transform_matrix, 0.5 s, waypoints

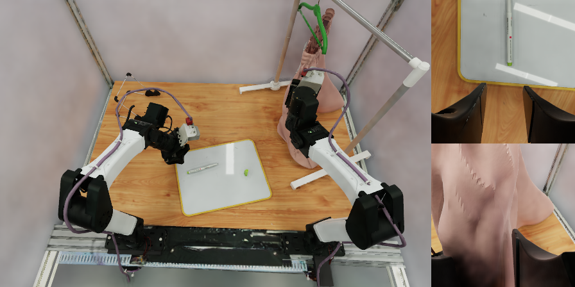R 428 -249 318, 95 -29 -9, -29 -96 2, 30. L 271 160 142, 19 -58 -79, -95 -32 1, 39. Camera -184 13 963, 53 2 -85, 3 -100 -1
right matrix: 0.092 -0.293 0.952 0.428 -0.007 -0.956 -0.294 -0.249 0.996 0.021 -0.090 0.318; gripper: 0.030
left matrix: 0.253 -0.949 0.189 0.271 -0.747 -0.316 -0.585 0.160 0.614 0.006 -0.789 0.142; gripper: 0.039

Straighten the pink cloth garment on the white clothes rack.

right matrix: 0.097 -0.301 0.949 0.429 -0.016 -0.953 -0.301 -0.251 0.995 0.014 -0.097 0.313; gripper: 0.019
left matrix: 0.253 -0.949 0.189 0.271 -0.747 -0.316 -0.585 0.160 0.615 0.006 -0.789 0.142; gripper: 0.040
